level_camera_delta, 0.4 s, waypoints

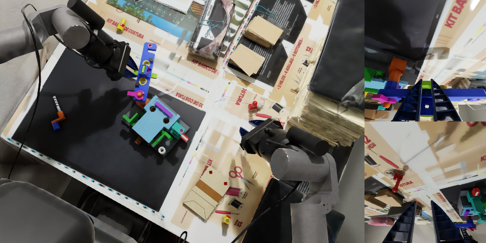R 197 845 174, -20 87 46, -83 10 -55, 27. L -155 881 361, 47 88 -9, 17 1 99, 16. Camera 971, 0 98 22, 100 0 0

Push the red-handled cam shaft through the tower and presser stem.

R553540560496546512499 L500500500500500500484
